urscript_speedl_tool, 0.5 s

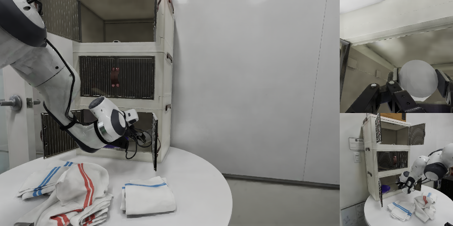R -150 256 865, 40 62 67, -86 0 52, 55. Camera 347, 0 12 99, 100 -3 0

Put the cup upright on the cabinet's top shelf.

speedl(in_tool([0.070, -0.007, -0.103, 0.15, 0.02, 0.11]), a=5)
rq_move(214)
